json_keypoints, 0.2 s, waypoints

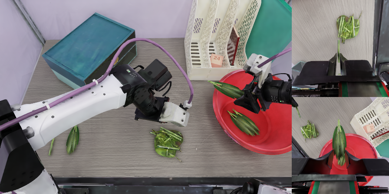R 290 -286 199, 50 58 -64, 81 -58 10, 40. L 247 -3 131, -1 -38 -92, -95 30 -11, 7. Camera -7 4 707, 50 2 -86, 1 -100 -2
{"right": {"points": [230.0, -355.3, 276.2, 265.8, -268.3, 195.8, 314.4, -303.6, 201.9]}, "left": {"points": [249.0, 43.4, 241.4, 234.8, 1.3, 129.1, 260.1, -6.7, 132.2]}}

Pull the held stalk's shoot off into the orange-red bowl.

{"right": {"points": [231.9, -383.7, 286.3, 274.8, -305.7, 201.2, 313.9, -344.2, 203.4]}, "left": {"points": [246.4, 23.1, 233.3, 226.5, -20.6, 122.7, 247.2, -29.1, 124.7]}}
